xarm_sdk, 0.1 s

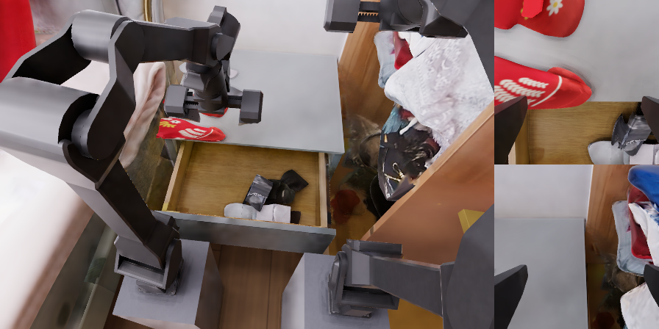R 353 -159 615, 77 -1 -64, -1 -100 1, 86. L 318 107 390, 27 -1 -96, 0 -100 1, 86. Camera -108 0 879, 55 6 -84, 11 -99 0
right.set_servo_cartesian([352.5, -158.6, 614.9, 179.3, -50.1, 0.2])
right.set_gripper_position(849)
left.set_servo_cartesian([318.1, 106.6, 390.0, 179.7, -15.7, 0.1])
left.set_gripper_position(850)

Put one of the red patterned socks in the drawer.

right.set_gripper_position(847)
left.set_servo_cartesian([315.9, 105.3, 384.8, 179.7, -15.1, -0.1])
